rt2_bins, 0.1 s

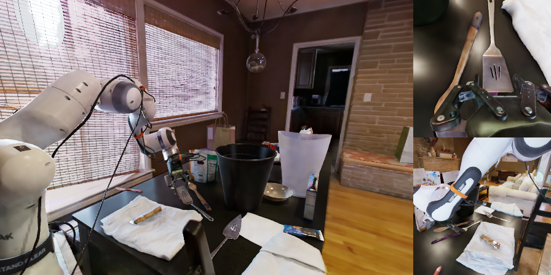R 608 158 37, -7 -53 -85, -99 12 1, 72. Camera 12 -601 533, 70 68 -22, 70 -71 1

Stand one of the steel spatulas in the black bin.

0 128 128 128 128 128 128 163
